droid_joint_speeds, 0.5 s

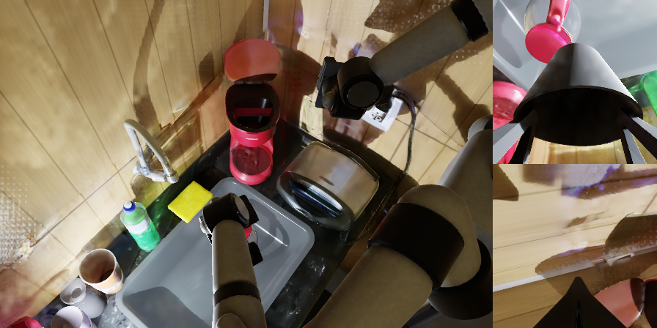R joints -142 16 -115 -109 -21 -42 -86, 353 -156 519, 55 -80 -25, -7 25 -96, 0. L joints -48 74 -61 -126 -86 -45 -30, 381 183 265, 34 -13 -93, 37 93 0, 70. Camera 114 440 1064, 35 -43 -83, -78 -62 0

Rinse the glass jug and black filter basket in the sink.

[0.00, 0.00, 0.00, 0.00, 0.00, 0.00, 0.00, 1.00, -0.40, -0.35, 0.12, 0.00, 0.92, -0.18, -0.71, 0.06]
